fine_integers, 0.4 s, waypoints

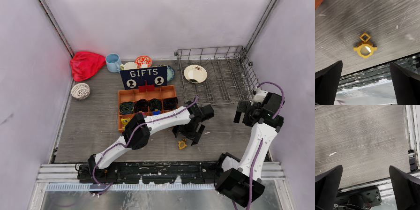R 191 -402 197, 55 -15 -82, -25 -97 1, 80. L 151 -130 61, 0 -2 -100, -49 -87 2, 80. Camera -167 -5 978, 50 1 -87, -1 -100 -2
19057,-40209,19687,29003,-3684,9037,7963,15085,-13014,6141,30195,-7856,44,8000

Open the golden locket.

19037,-40237,19696,28957,-3660,9069,7931,14620,-12683,6088,30442,-7983,-14,8026
